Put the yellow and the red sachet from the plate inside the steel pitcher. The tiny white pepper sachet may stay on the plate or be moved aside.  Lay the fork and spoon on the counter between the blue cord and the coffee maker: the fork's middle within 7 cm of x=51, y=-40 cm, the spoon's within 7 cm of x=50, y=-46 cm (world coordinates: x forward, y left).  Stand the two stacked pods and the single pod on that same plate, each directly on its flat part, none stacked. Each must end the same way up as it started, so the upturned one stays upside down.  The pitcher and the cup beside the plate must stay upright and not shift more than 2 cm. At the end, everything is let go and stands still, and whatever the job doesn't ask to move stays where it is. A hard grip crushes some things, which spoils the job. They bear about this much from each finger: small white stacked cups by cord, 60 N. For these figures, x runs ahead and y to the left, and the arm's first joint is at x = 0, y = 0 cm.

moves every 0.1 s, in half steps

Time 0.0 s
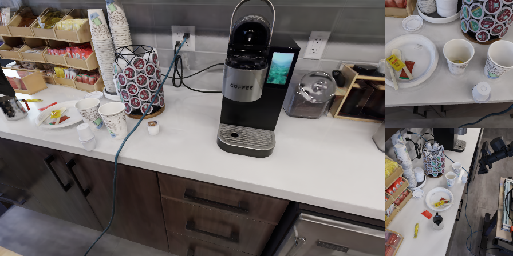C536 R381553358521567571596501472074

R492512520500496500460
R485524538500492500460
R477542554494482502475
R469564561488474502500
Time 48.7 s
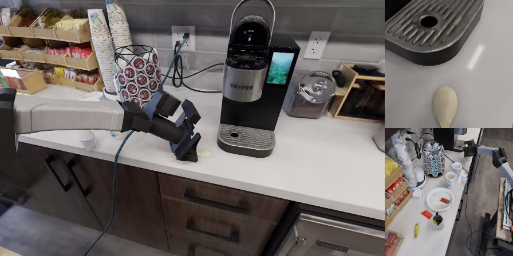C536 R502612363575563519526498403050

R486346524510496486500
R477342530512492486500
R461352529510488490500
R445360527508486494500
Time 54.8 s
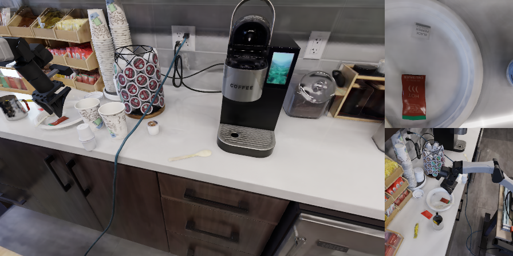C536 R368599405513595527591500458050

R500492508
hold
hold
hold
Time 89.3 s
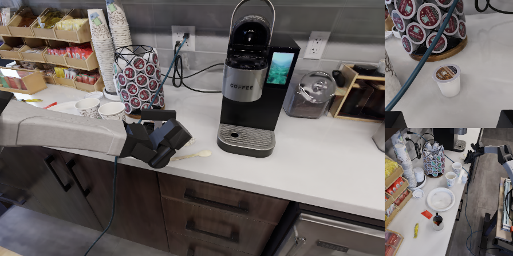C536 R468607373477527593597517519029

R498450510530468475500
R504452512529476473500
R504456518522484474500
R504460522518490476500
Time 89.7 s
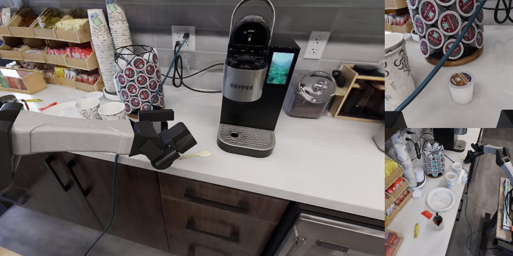C536 R466605374468521592595511531028

R504462520512494482500
R502466518510496488500
R498468522508496492500
R496466526506498496500
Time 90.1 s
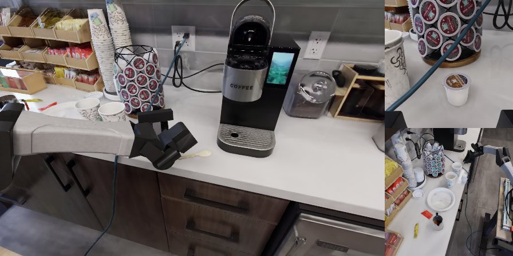C536 R468605375469519593595504531028

R493462530504496498500
R487462530
R494458526504498496500
R502458522506498492500
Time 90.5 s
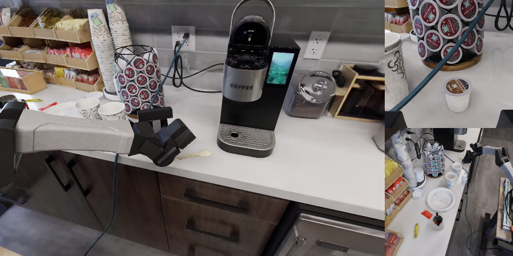C536 R467605378468519593595505532028

R500462514
R498460510
R500460510
R500460510504498494500
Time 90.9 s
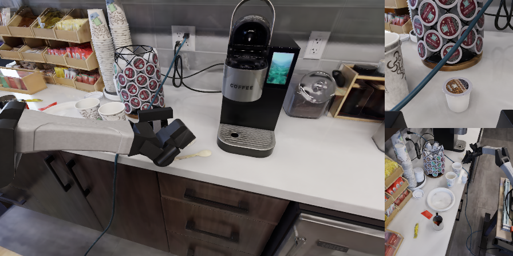C536 R466605378468519593595506532028

R500460510504498494500
R502462510504498494500
R504462508504500494500
R506464506504500492500
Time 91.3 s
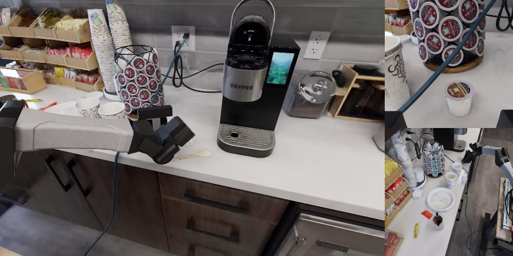C536 R466604379467518593594506532028

R506472502504500494500
R502484500
hold
hold
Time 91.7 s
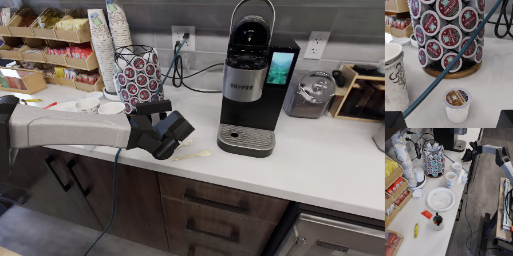C536 R466600379468518593595503532028

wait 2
R500504498
R500504498
R500504498
R500504498
R500504498
R500504500
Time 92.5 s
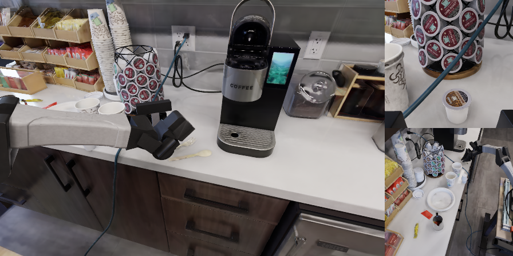C536 R466600379467518593594503533028

R496508520498500502533
R493510540498500502533
R489516558498502502521
R481524566494502506500
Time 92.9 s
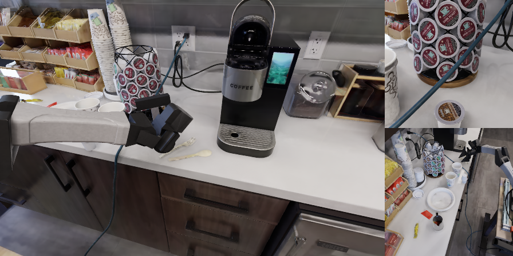C536 R467597386468516593594495533063

R475544556490502516500
R477560544488504518500
R492560524490506514500
R496572518488506514500
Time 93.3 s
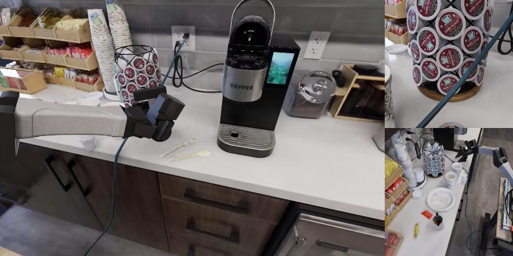C536 R464595393467515593594497534063

R496580516488506514500
R494584522490504510500
R492578524492504510500
R492568520492504508500
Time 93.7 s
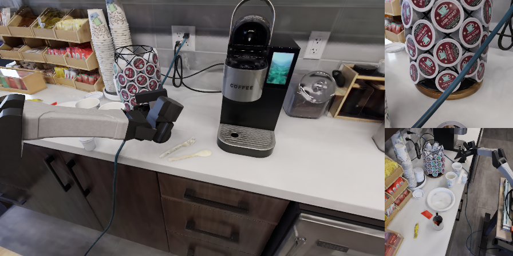C536 R463599396467516593594498534063

R492564516492504510500
R494570512490504510500
R494574512490504510500
R492576514490504510500
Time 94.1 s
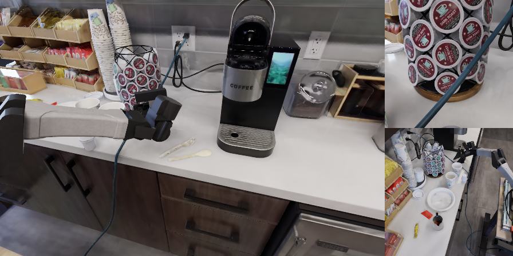C536 R463600398468516593594499533063

R494572512492502508500
R494564510492502508500
R498560506494502506500
R500554506494504506500
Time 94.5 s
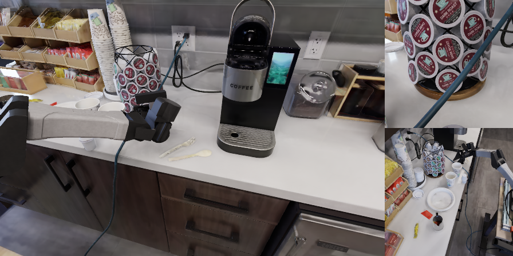C536 R462601398467516593594500533063

R500554504494504506500
R498556504492502508500
R496554502492502508500
R498540502496502504500
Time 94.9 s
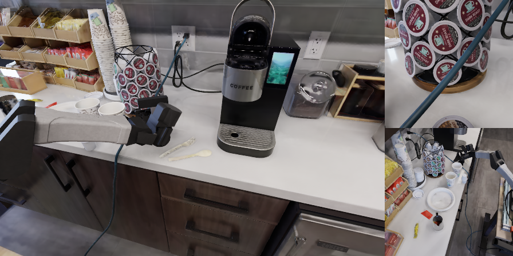C536 R462608399468518593595503532063

R500514502
R500496500
R498498498
R498498498
R498498498
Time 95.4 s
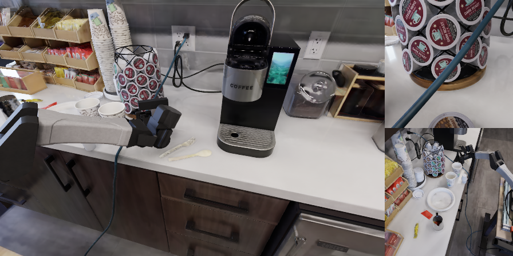C536 R462609399468518593595503532063

R498498498
R498494498
R500490500
R502486500
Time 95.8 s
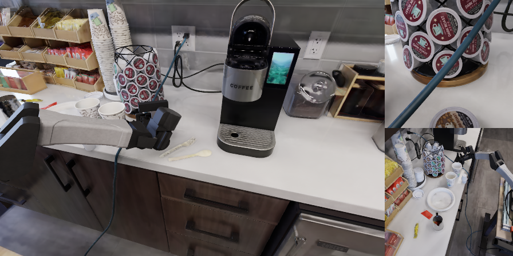C536 R461611399468519593595505532063

R504484500
R504484502502500498495
R504484502502500498495
R504484502502500498490
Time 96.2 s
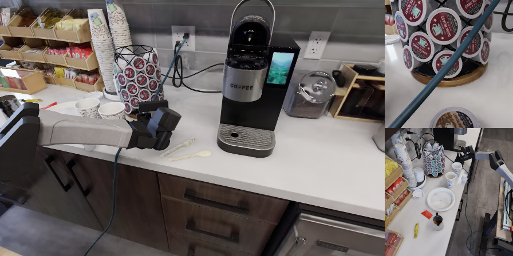C536 R461611399468519593595505532054

R504484502502500496490
R504484502502498496490
R504484502502500496490
R504484502502500496495
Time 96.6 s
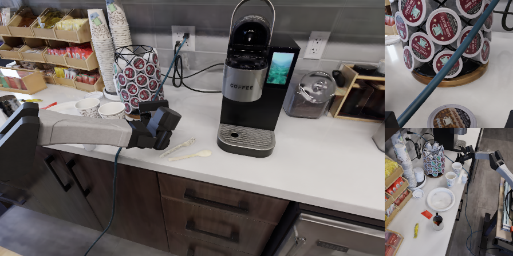C536 R461610399468519593595506532036

R504486502502500496490
R502488502502500496490
R502490502502500496490
R502492500502500498490
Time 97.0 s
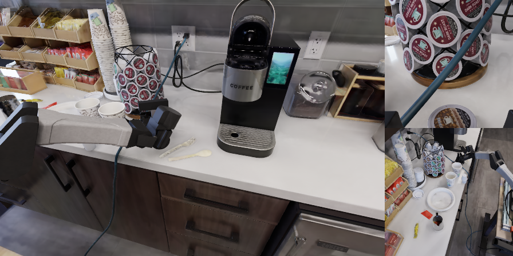C536 R461609399468519593595505532032

R502494500500500498495
R500500500500500500495
R500502500500500500495
R500502500500500500505
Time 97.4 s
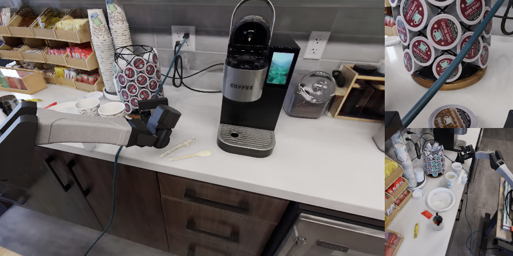C536 R461609399468518593595504532031

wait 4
R504500488
R508498476
R513492462
R513490456
R515492450
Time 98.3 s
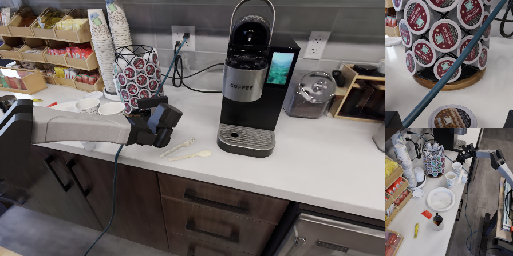C536 R463606396468519593595502532031

R513498454
R505506462
R497510470
R494510474498496506500
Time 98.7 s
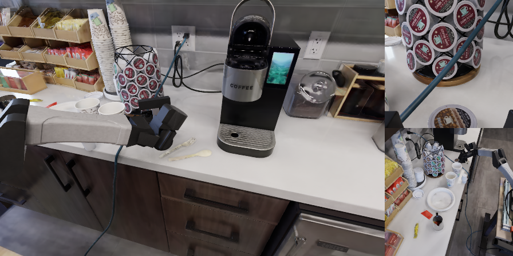C536 R465604391469519593595502531031

R494508474498496506500
R502502476
R510494478
R510492484
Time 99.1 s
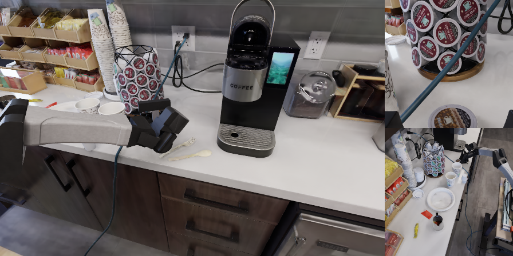C536 R464605389468520593595504532031

R508494488
R504498492
R502500492
R502500494
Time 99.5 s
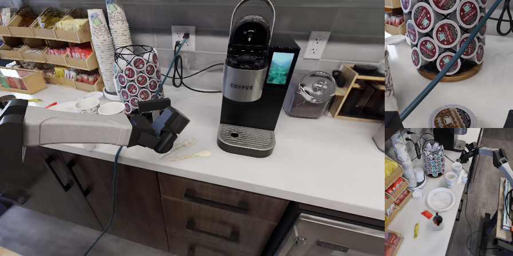C536 R465604388468519593595503532031

R502500494
R502502494
R502504494
R500508494
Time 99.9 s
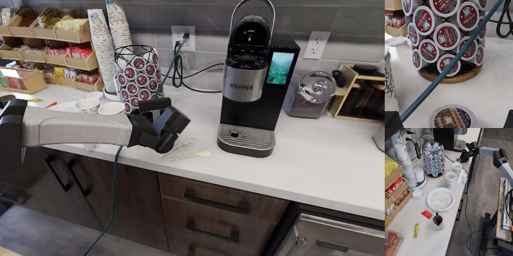C536 R465603388467518593594503533031

R498508498
R498508500
R498508500
R498508500
R498484510
R498460518
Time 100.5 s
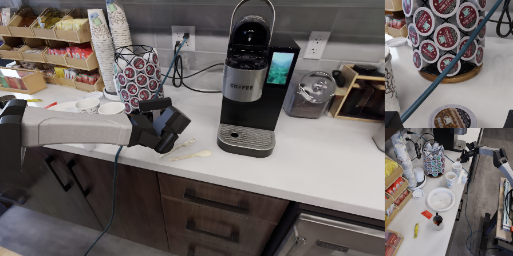C536 R466602387467518593594503533031

R495424534502504500500
R491406544502506502500
R465402551498508508500
R447388559498508508500
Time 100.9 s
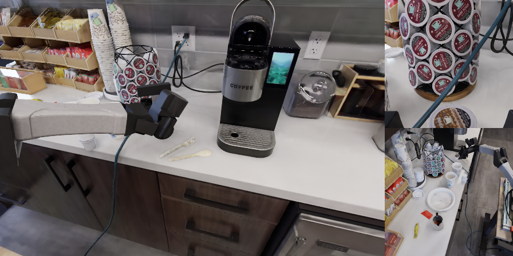C536 R466590393470516594595500531032

R435392555498508508500
R429414549498510510500
R429446539496512514500
R427472535492514518500
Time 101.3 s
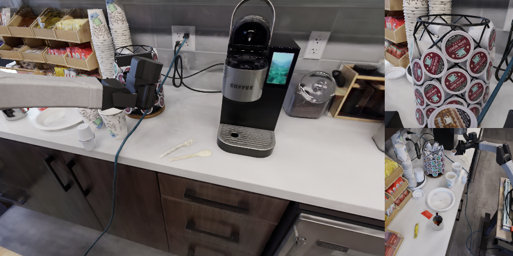C536 R456573401471513595595495530032

R425486533492514518500
R423484535494514516500
R419478535496514514500
R417474534496514512500
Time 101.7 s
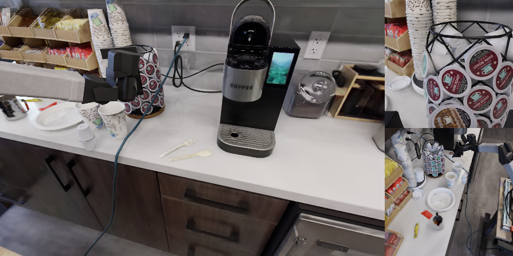C536 R443570407474513596597499526032

R417476532496514510500
R417482530498514508500
R419490531498514508500
R419496529498516510500
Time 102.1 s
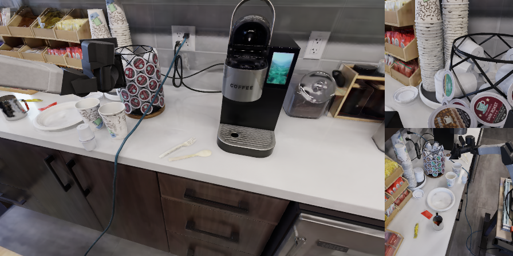C536 R430565413477512597597499523032

R419502529498516510500
R417504526498516510500
R417504526498516508500
R420506525498516508500
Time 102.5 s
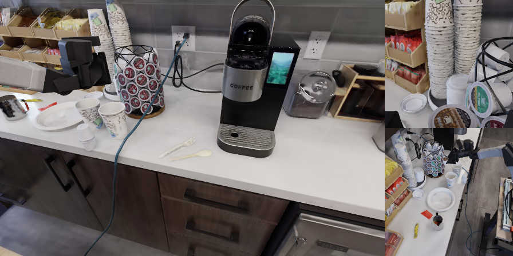C536 R416565418480511597598500520032

R422508525500516506500
R422510525500516506500
R422516523500516508500
R422518523498516508500
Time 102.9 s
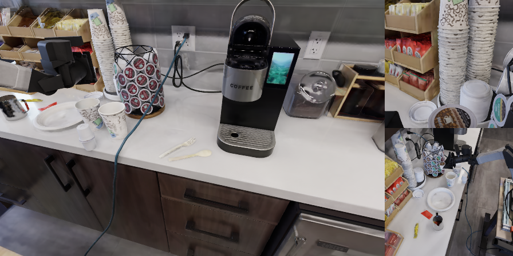C536 R402566424484509598599499517032

R422522521498516508500
R424524521500516506500
R426526519500514506500
R428530519498514506500
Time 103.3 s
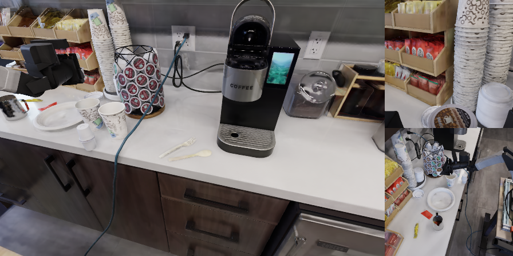C536 R388568429486508599599499514032

R430538519498514506500
R432548519498514506500
R432568519494512506500
R434588519490512508500
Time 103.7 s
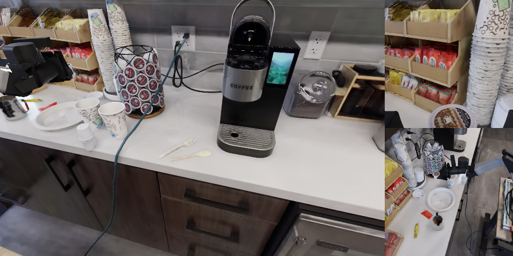C536 R375566433489502599599497511032

R438612521486510508500
R442628519484510508500
R448634517484508508500
R452630515486508506500
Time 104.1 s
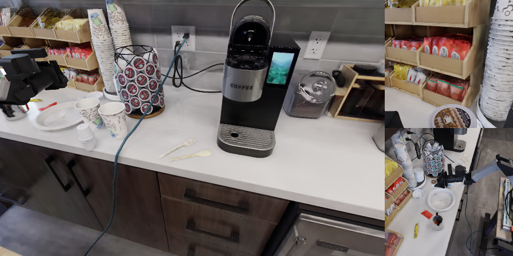C536 R365577437490503599599498510032

R460630511486508506500
R468630509488506506500
R478622504490506506500
R488614500490506506500
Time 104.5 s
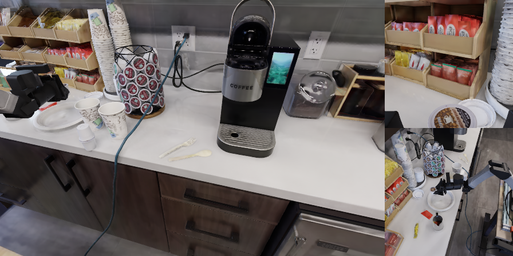C536 R361591439491505599600498510032

R492586496490506506500
R492580494488504504500
R490572492488504504500
R490576492488502504500
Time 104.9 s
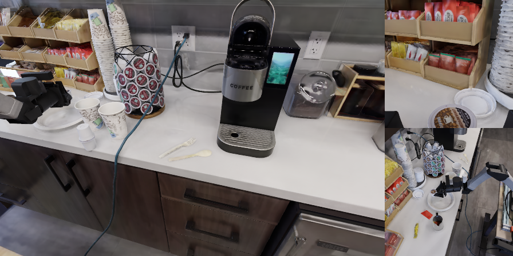C536 R361597439492507599600499508032

R490568492490502504500
R490566492490502504500
R490560490490502504500
R490560490490502504500
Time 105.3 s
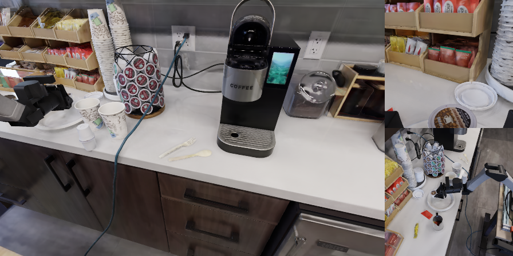C536 R361601439492509599600499508032

R490564490488502504500
R490562490488502504500
R490560490490502504500
R490558490490502504500
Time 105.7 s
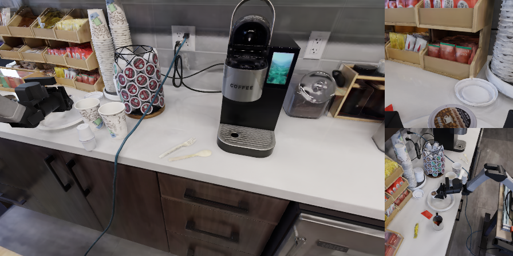C536 R361603439492510599600499508032

R490558490490502504500
R490556490490502504500
R490552490490502504500
R490552490490502504500
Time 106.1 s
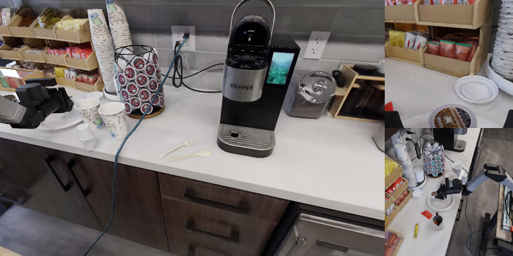C536 R361604439492511599600499508032

R490550490490502504500
R490550490492502504500
R490550490492502504500
R490550490490502504500
R490546490490502504500
R494528492494502502500
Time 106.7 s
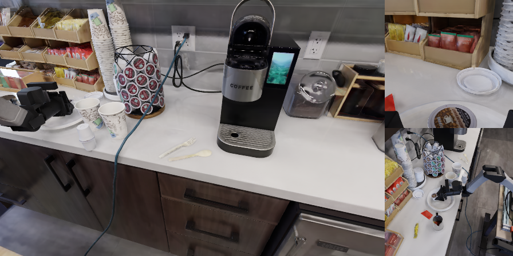C536 R360608438492513599600500508032

R498516494
R502510494
R502510494
R500508496
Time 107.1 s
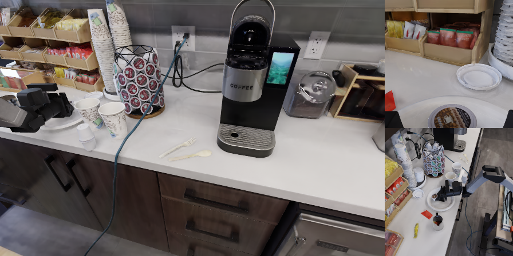C536 R360610437493514599600501507032

hold
hold
R500502500500500500535
R500502500500500500535
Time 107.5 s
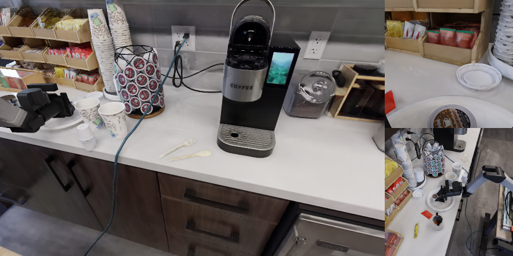C536 R360610437493515599600501507053

R500500500500500500523
hold
hold
hold
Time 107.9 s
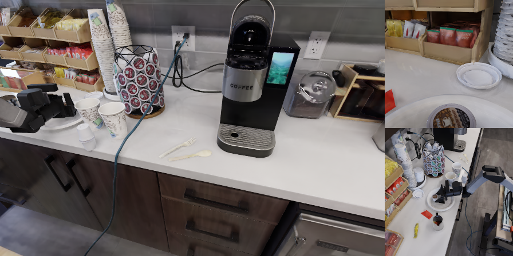C536 R360610437493515599600501507065

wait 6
R500488494
R498478490504500500500
R498456478508500500500
R498426474514500500500
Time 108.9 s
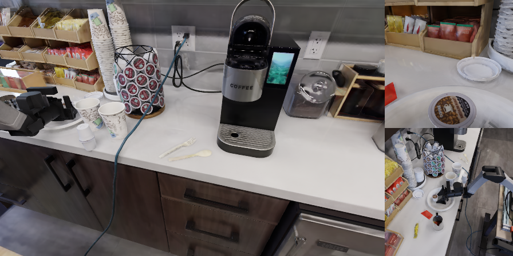C536 R359612434493516598600501507065

R499394470518500500500
R498366474524500500500
R505358470520502498500
R509366462512506498500
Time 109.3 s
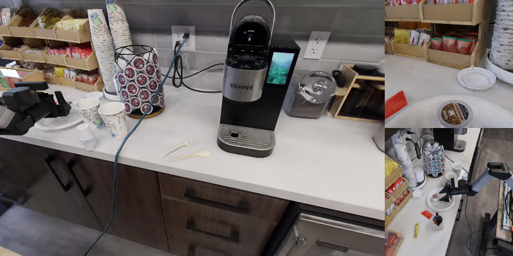C536 R359601428493512599600501507065

R519394446500512498500
R527420434492516498500
R533438427486520498500
R539446427484524498500
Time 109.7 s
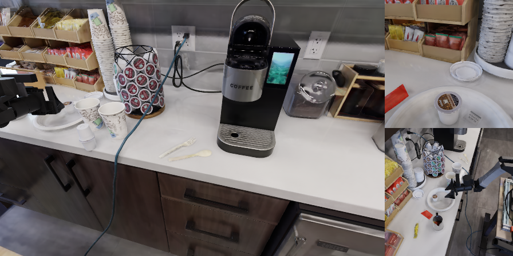C536 R362596416500524597600501500065

R545448429484526500500
R549448429486528500500
R551452427484530502500
R553454427482532504500
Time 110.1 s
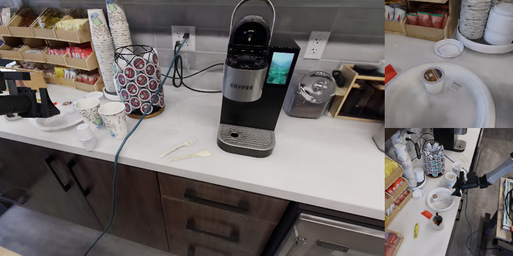C536 R366595402511540591599499488065

R557456429484534504500
R561456429484534506500
R561460429484532506500
R559460431486532508500
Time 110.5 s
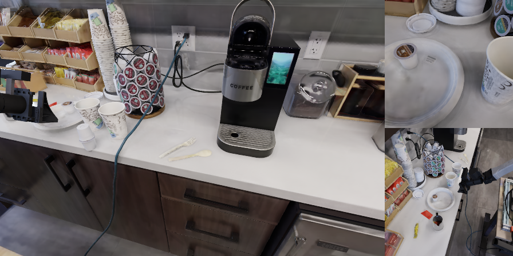C536 R374594389524557579596498473065

R559456435490530508500
R559452437492528508500
R561448441496524506500
R561446445498522506500
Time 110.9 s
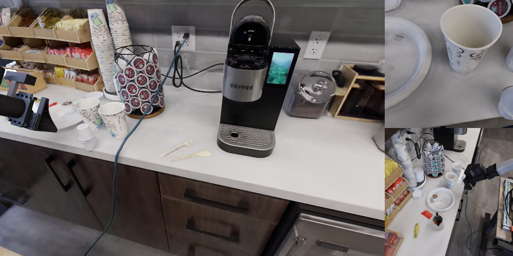C536 R382594375531568566592497460065

R561446449504514504500
R557448455510508502500
R541454469512500500500
R529470467506496500500
